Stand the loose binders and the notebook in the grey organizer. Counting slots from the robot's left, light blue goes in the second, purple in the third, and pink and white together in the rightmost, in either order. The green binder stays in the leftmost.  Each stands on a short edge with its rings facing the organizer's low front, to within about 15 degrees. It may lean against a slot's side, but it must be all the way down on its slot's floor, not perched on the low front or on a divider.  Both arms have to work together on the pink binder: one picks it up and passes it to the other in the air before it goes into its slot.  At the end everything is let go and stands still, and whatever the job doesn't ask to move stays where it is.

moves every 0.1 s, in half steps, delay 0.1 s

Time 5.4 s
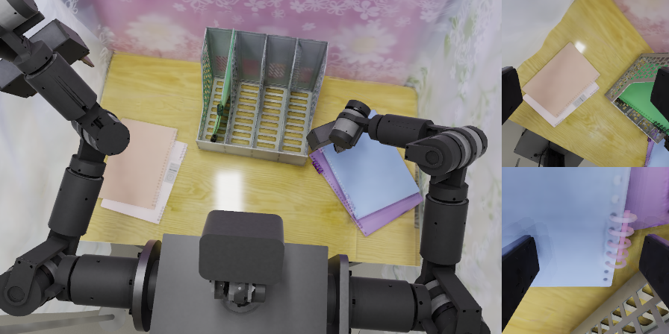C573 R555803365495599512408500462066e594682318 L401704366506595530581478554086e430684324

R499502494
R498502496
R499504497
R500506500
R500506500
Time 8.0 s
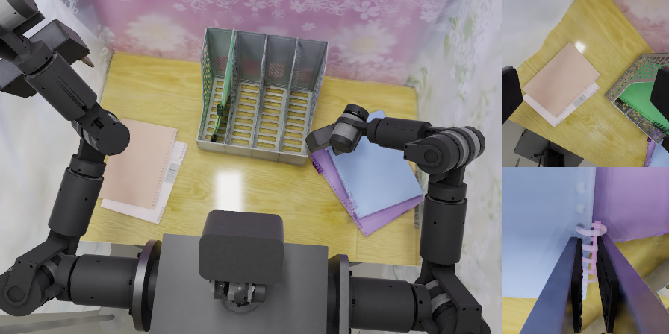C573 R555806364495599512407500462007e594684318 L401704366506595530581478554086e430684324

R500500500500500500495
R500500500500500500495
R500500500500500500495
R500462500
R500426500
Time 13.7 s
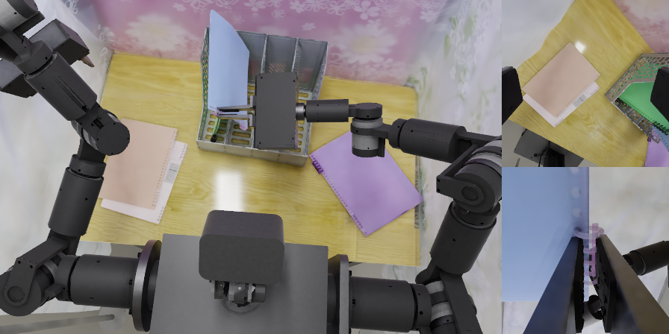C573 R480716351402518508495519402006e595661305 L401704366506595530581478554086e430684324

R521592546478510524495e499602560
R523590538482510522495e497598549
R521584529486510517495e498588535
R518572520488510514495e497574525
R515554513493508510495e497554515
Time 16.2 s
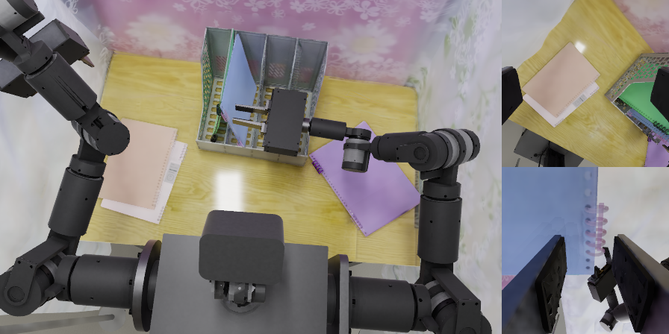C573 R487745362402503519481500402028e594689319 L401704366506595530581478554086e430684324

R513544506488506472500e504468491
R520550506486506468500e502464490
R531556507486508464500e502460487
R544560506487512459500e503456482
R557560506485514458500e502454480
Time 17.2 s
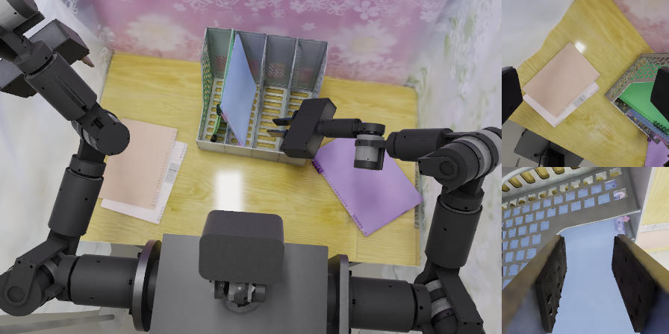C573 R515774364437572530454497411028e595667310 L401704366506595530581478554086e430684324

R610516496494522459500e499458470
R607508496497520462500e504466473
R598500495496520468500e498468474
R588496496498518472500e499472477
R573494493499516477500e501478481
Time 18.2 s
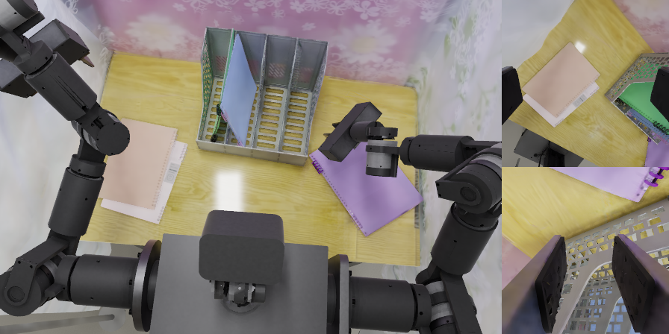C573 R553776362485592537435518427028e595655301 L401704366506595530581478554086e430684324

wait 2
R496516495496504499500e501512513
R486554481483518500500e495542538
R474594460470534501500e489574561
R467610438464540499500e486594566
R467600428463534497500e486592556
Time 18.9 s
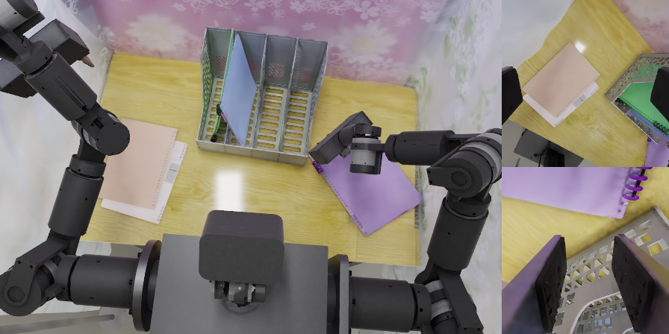C573 R550790356490596524422508438028e595664309 L401704366506595530581478554086e430684324

R477564445474522499500e492562533
R492524477490508500500e498524510
R499504494
hold
hold
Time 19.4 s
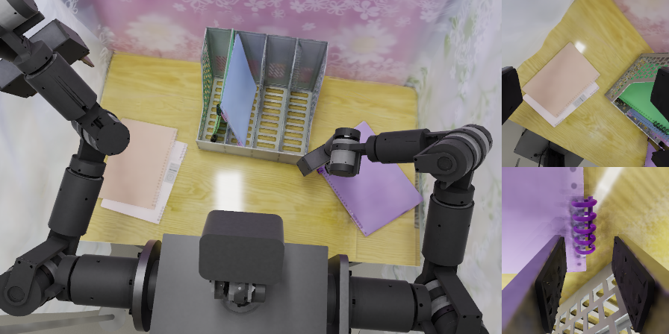C573 R546801347493599511414499449028e593676316 L401704366506595530581478554086e430684324

hold
R500502500
R502504497
R504504498
R503502499
R502502497
R502504497e515512503
R502504497500498500500e517514504
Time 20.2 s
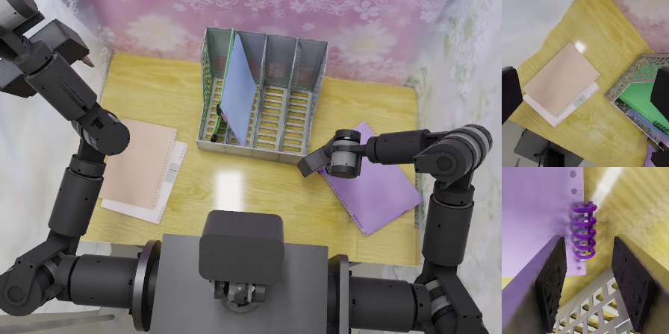C573 R546802347493599511414500449028e593677316 L401704366506595530581478554086e430684324

R502504497
R504504498
R504504498
R501502498
R501502498500498500500
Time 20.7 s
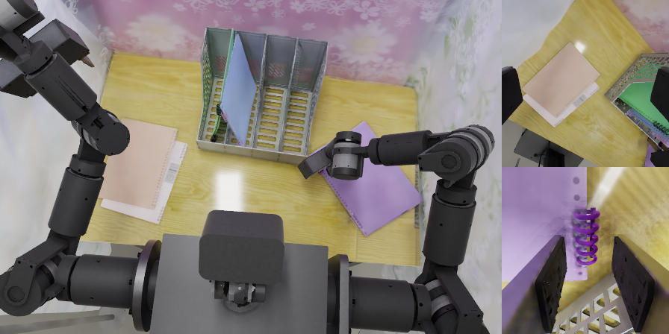C573 R547803346493599511415500448028e595678316 L401704366506595530581478554086e430684324

R502504497
R502504497
R501504498e510510502
R500504500e509512504
R500504500
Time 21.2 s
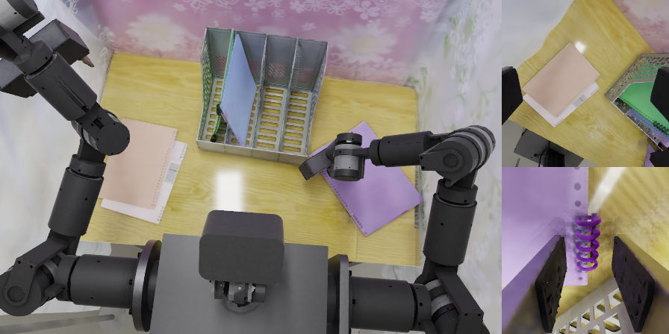C573 R548803345493599511415500447028e596679317 L401704366506595530581478554086e430684324

R500506500
R500506500
R500504500
R500504500
R500504500
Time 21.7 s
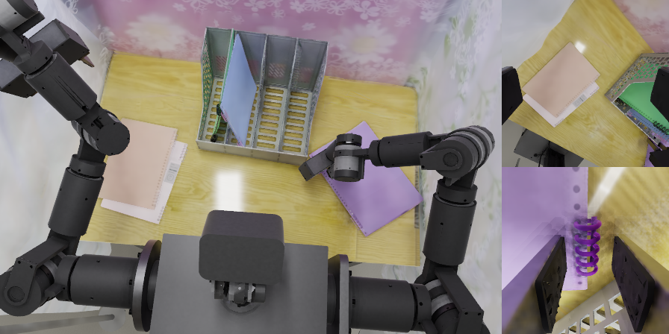C573 R548805345493599511415500447028e596680317 L401704366506595530581478554086e430684324

R500504500
R500506500
R500506500
R500506500
R500504500
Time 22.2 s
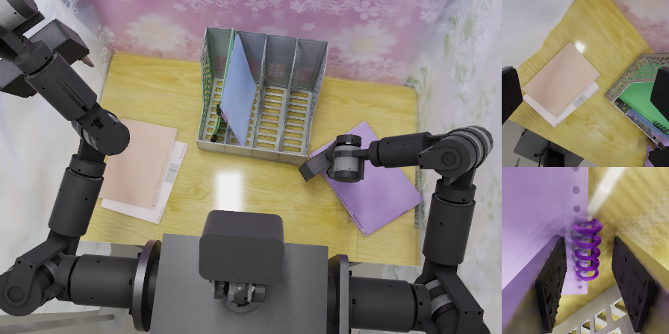C573 R548806345493599511415500447028e596681317 L401704366506595530581478554086e430684324

R500504500
R500504500
R500504500
R500506500
R500506500
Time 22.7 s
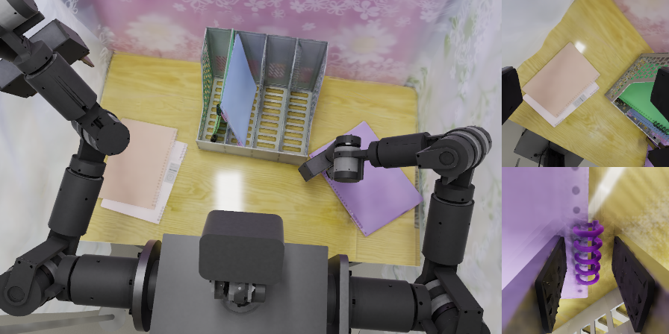C573 R548807345493599511415500447028e596682317 L401704366506595530581478554086e430684324

R500500500
R500500500
R500500500
R500498500
R501496498
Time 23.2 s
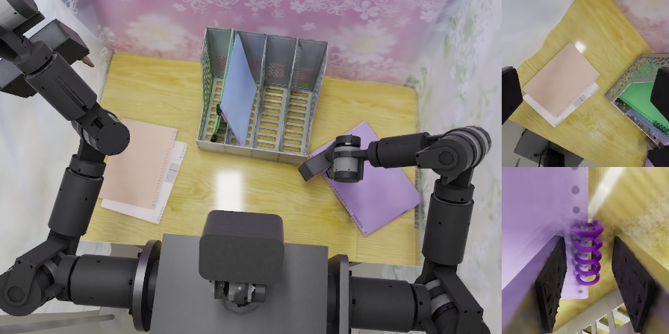C573 R548807346493599511415500448028e596682318 L401704366506595530581478554086e430684324

hold
R500500500500500500472
R500500500500500500472
R500500500500500500494
R500500500500500500495
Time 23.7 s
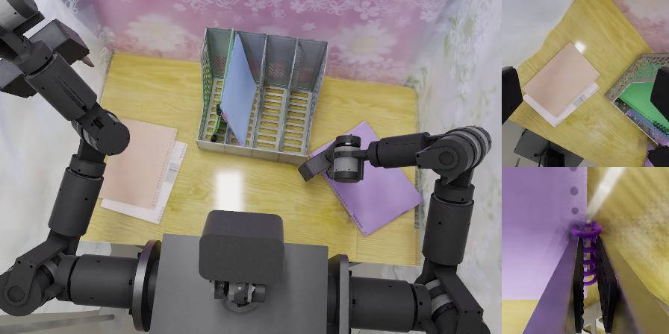C573 R548807345493599511415500448006e596681317 L401704366506595530581478554086e430684324

R500500500500500500495
R500462500
R500426500
R501414503
R500414500
R499450502
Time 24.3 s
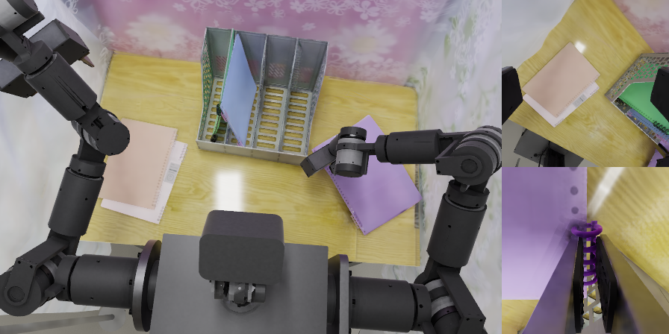C573 R548792345493599510415500447006e599673314 L401704366506595530581478554086e430684324

R499488502
hold
hold
hold
R498494503e499494497
R491476513506498502495e495480489
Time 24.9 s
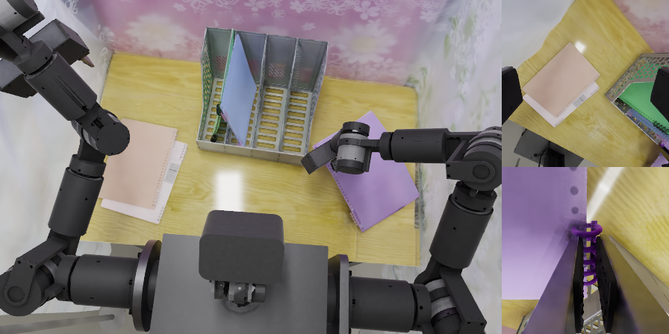C573 R547788345493599511415499448006e600669311 L401704366506595530581478554086e430684324

R480452525513494506495e489460478
R470430536519492508495e483442464
R465408544523492509495e475430451
R459390545528490509495e471422436
R455376544532488510495e468420424
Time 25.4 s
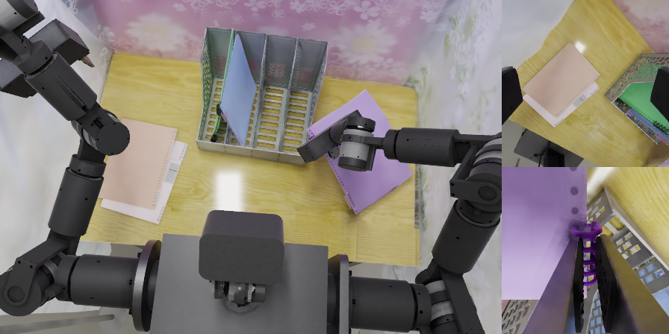C573 R540770354485596525418502443006e596656302 L401704366506595530581478554086e430684324

R451364542535486510495e467422411
R453354536538488509495e463426399
R453348529539488510495e462436391
R456346521540488509495e462446386
R460350511541488507495e464460387
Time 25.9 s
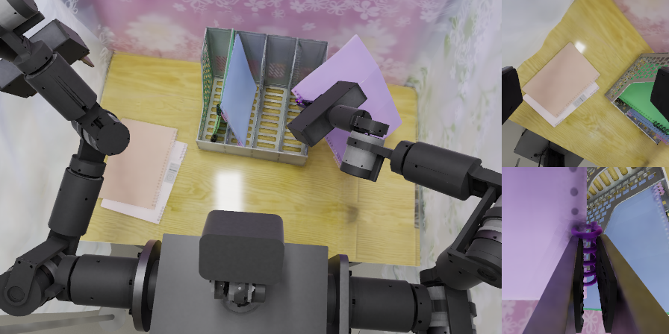C573 R527731363472580553425516436006e587637276 L401704366506595530581478554086e430684324

R463356504540488506495e466472391
R468368497535490505495e467482400
R472384491533494506495e471492412
R478402490529494503495e478498426
R484430491522494500495e483500447
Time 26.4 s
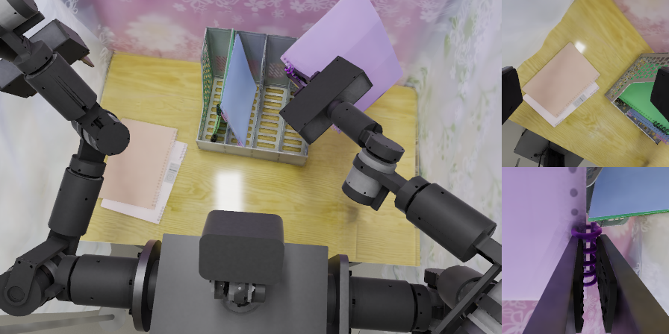C573 R518696363462556574428533438006e579631250 L401704366506595530581478554086e430684324

R492460494512498501495e489502470
R497486498e495500489
hold
hold
hold
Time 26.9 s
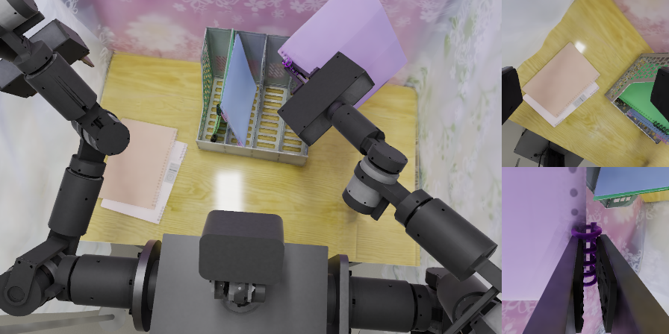C573 R517689362461550577429537440006e576631244 L401704366506595530581478554086e430684324

hold
R499498502e505500503
R493492507502494504495e508498510
R483486515505490506495e507500517
R475480519506486512495e511500527
R469478520508482513495e515500535
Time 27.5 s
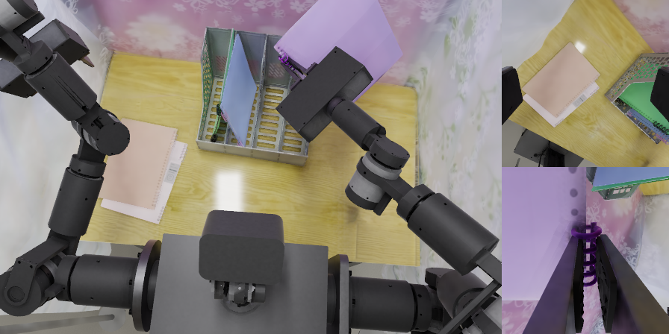C573 R513686364453545576432537436006e578631248 L401704366506595530581478554086e430684324

R466478520507480515495e516502540
R464478517509474516495e520502548
R465482512507470517495e521506551
R466488503506470519495e521508554
R469496493506468516495e523510558
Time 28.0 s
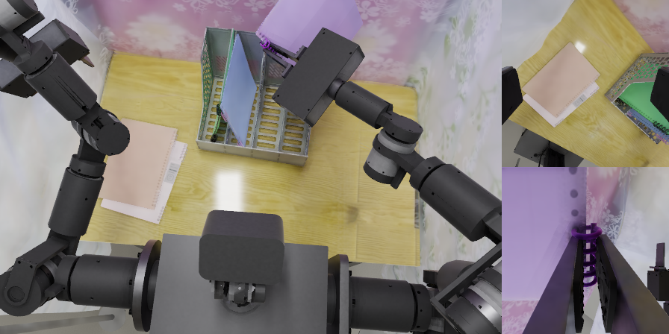C573 R504681368432532566443533425006e582632258 L401704366506595530581478554086e430684324

R474500482502466518495e523514558
R481510472500464517495e523518558
R487518462497464515495e522520556
R494524452494464515495e521522554
R500526447493464514495e520524553
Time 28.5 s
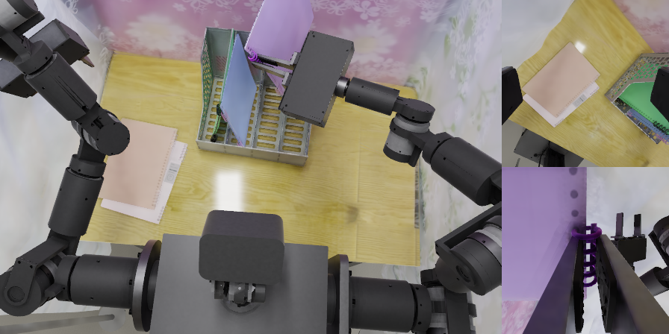C573 R499682360410519540466526410006e588636273 L401704366506595530581478554086e430684324

R507530444491466513495e519524550
R511528442489468512495e518524544
R514526444488472511495e517522536
R518524449489476509495e513520531
R517520458490480508495e510516524
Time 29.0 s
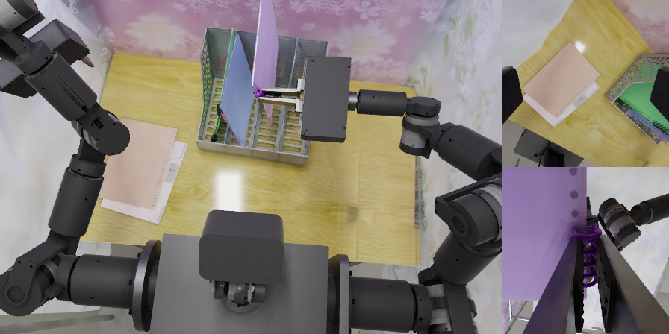C573 R501689345401510510492516402006e592642284 L401704366506595530581478554086e430684324

R513514468492486504495e510512517
R508508481494492501495e507506507
R505504493e502502504
R501502498
hold
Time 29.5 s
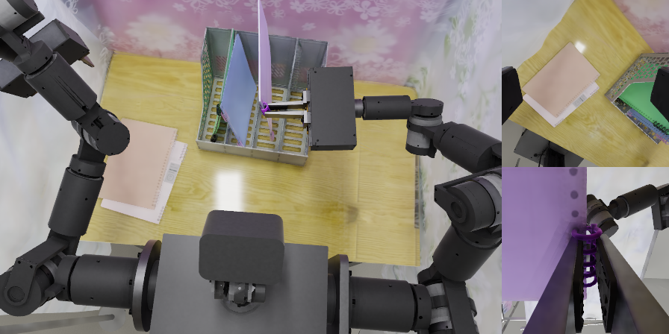C573 R504691340400507501500511401006e593644288 L401704366506595530581478554086e430684324

hold
hold
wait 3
R500510507499502502495e503508509
R500534524498504503495e506524533
R501566544495506507495e507548561
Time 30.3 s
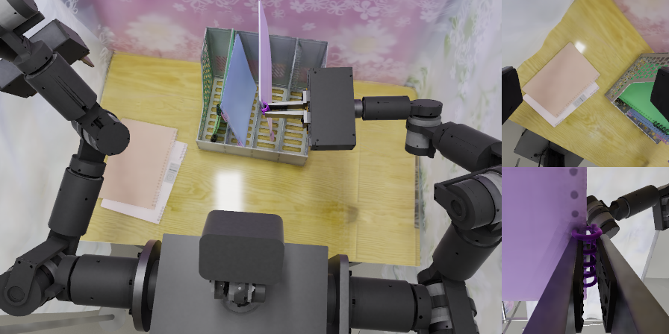C573 R504694341400506502499510401006e594647291 L401704366506595530581478554086e430684324

R503598556494508508495e508572579
R503622556493510507495e510590585
R503638551489514505495e510602577
R504642539491514503495e509606567
R502632526492512502495e507602553
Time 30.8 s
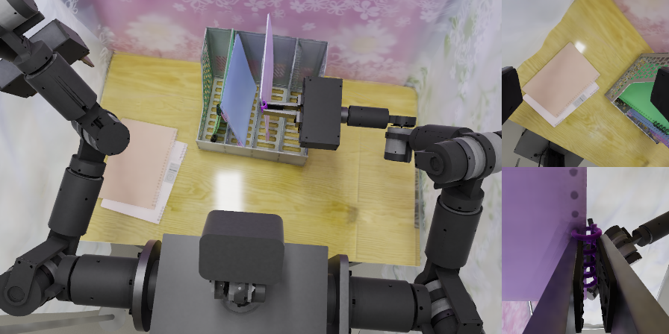C573 R504723355401501511489505401006e596667309 L401704366506595530581478554086e430684324

R501606513492508502495e504582537
R502566504494504501495e502552521
R502526501e503520507
R500504500
hold
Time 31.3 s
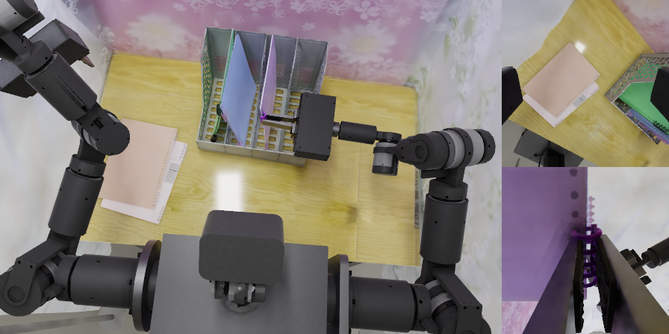C573 R505743358401501516484499401006e597683317 L401704366506595530581478554086e430684324

hold
hold
R500500500500500500540
R500500500500500500540
R500500500500500500539
R500500500500500500519
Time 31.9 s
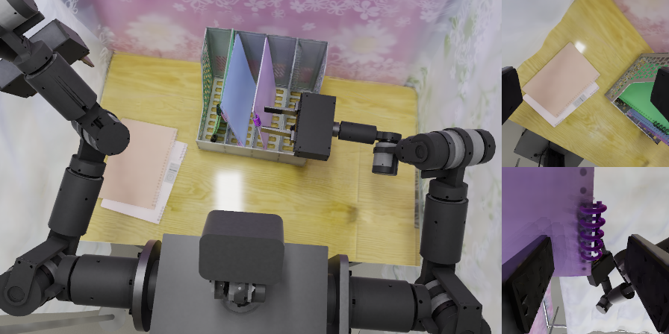C573 R505743358401501516484500401053e597683317 L401704366506595530581478554086e430684324

R500500500500502500505
hold
hold
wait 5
R505496506501500496500e499484494
R521488519502506480500e493444478
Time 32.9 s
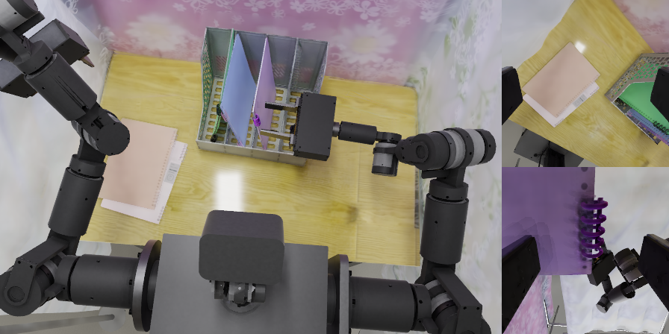C573 R505742358402501517483501402064e597678315 L401704366506595530581478554086e430684324

R539478532504514466500e490402454
R556466539506520463500e487390438
R561464535507522466500e487402435
R546472522505516479500e490436452
R519486508503506492500e495476479
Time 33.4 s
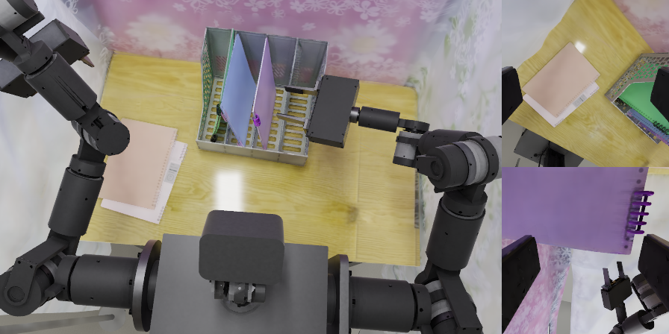C573 R517735366409526532470512405064e595660305 L401704366506595530581478554086e430684324

hold
hold
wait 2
R499498504e498498499
R500492517502506494500e494490491
R504482532504512491500e489476480
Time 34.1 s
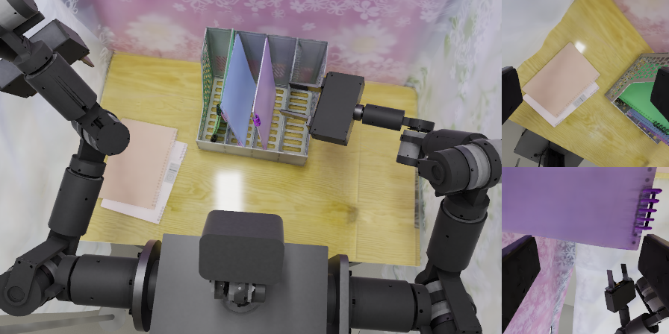C573 R519734369412530536467514407064e593655301 L401704366506595530581478554086e430684324

R506472543506518487500e485470473
R510464553506522485500e482462463
R514454556507526483500e478458455
R520448553505530482500e476456447
R525442544504532481500e473454440
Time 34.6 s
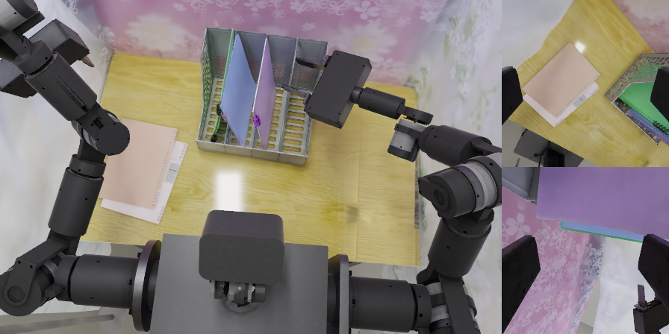C573 R522725381425538553452523415064e589648292 L401704366506595530581478554086e430684324

R529442532501532481500e470456435
R531444519498534482500e469460432
R535450505497534483500e470466428
R537456489496532485500e469470430
R535464478493530485500e469476430
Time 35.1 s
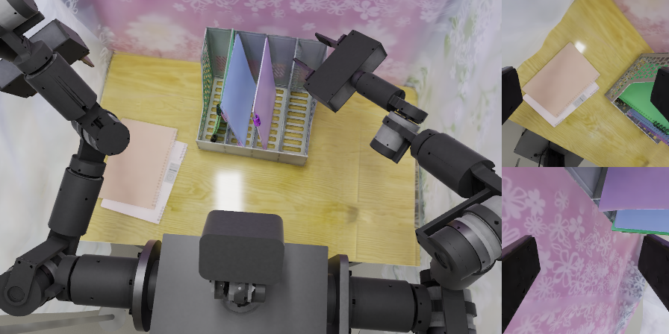C573 R530711386453550573432532434064e581637275 L401704366506595530581478554086e430684324

R532472468491528489500e471482433
R531478463492524487500e476486437
R526486459492520490500e477490445
R521492463492518494500e482494456
R515494471495512494500e488498468
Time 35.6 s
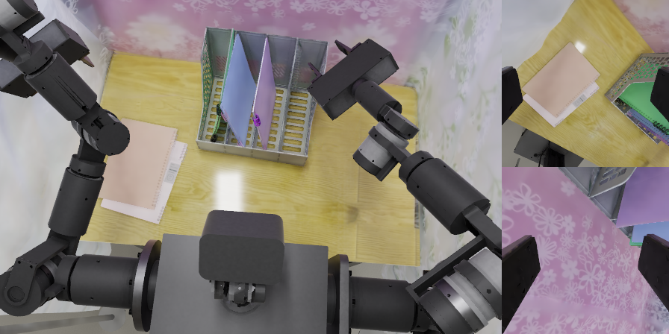C573 R538705377476560576422535448064e574633259 L401704366506595530581478554086e430684324

R510498482495508497500e494498481
R505498493e497500493
hold
hold
hold
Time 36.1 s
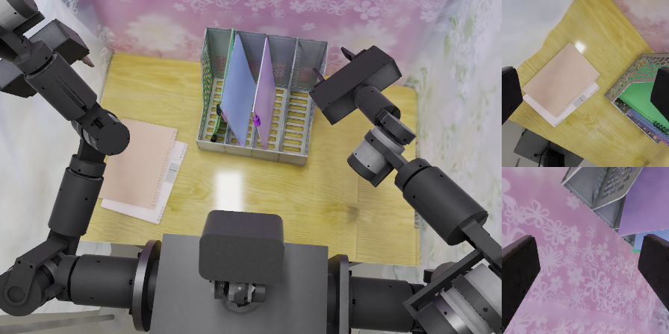C573 R540704374481563576420535451064e573632255 L401704366506595530581478554086e430684324

hold
R503496502502502501500e498500499
R514488507500510507500e503500499
R528476512494518515500e510498502
R539466515490526522500e515498503
R545458512488534528500e519498504
R548456504484538533500e525498503
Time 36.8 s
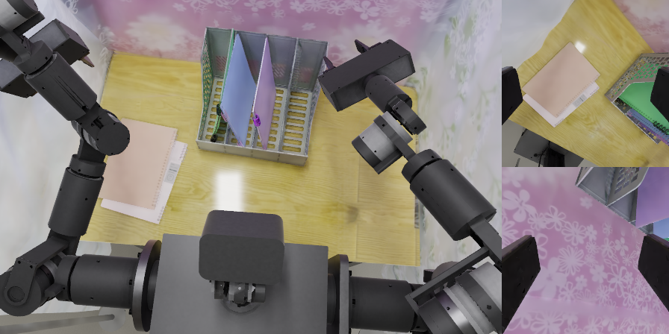C573 R547698377486564576410523464064e575632255 L401704366506595530581478554086e430684324

R547456496480538540500e527498504
R540454489478534543500e528498502
R529452479476530544500e529500503
R521450470475526546500e529500503
R512446465475520546500e529500503
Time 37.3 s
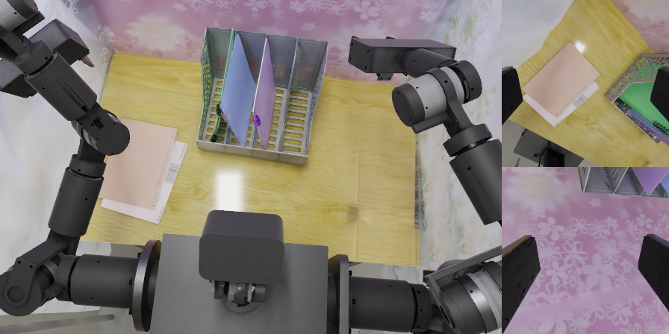C573 R557685374483573566402481495064e582632256 L401704366506595530581478554086e430684324

R505444462478514543500e528502502
R500442458480508540500e525502503
R498442457482504536500e522502503
R496446461485500529500e519502504
R497456466490498522500e517502504
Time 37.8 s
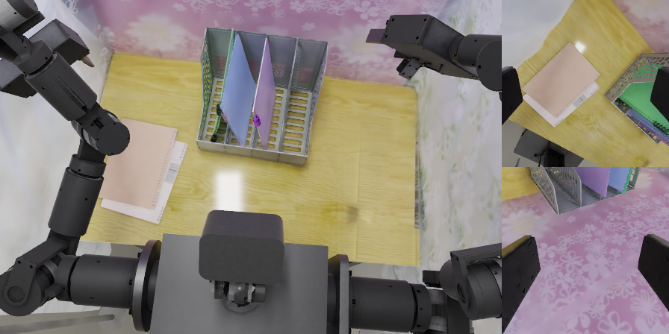C573 R558669363460574554416447511064e588632257 L401704366506595530581478554086e430684324

R498468474493498517500e512502501
R500480486496500509500e506500502
R501492496e503500502
hold
hold
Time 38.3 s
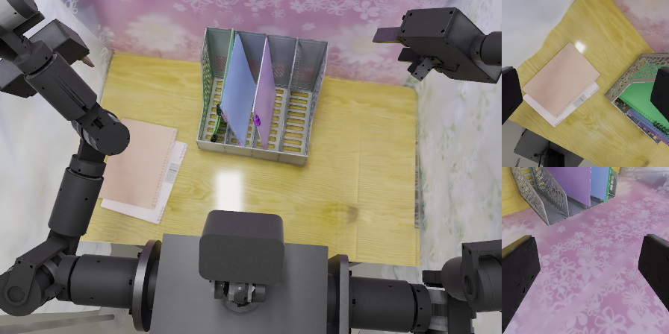C573 R558663358453572550422439513064e591632257 L401704366506595530581478554086e430684324

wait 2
L500504500498500499500e500500500
L504514498492498497500e500500500
L509528494483498493500e498498499
L513540492475498490500e496498499
L518548488471496489500e494500501
